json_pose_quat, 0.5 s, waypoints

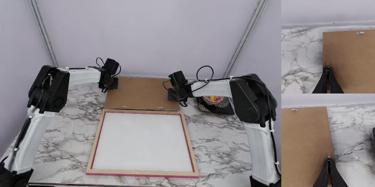R 509 -187 48, 68 -4 -74, -6 -100 0, 7. L 574 191 58, 67 5 -74, 2 -100 -5, 7. Camera -167 24 640, 76 -2 -65, 1 -100 4
{"right": {"position": [0.509, -0.187, 0.048], "rotation": [0.010, 0.931, -0.028, 0.363], "gripper": 0.007}, "left": {"position": [0.574, 0.191, 0.058], "rotation": [0.027, -0.932, 0.000, -0.362], "gripper": 0.007}}

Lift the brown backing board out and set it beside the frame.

{"right": {"position": [0.522, -0.181, 0.025], "rotation": [0.003, 0.928, 0.004, 0.372], "gripper": 0.000}, "left": {"position": [0.605, 0.193, 0.037], "rotation": [0.008, -0.928, 0.002, -0.372], "gripper": 0.000}}
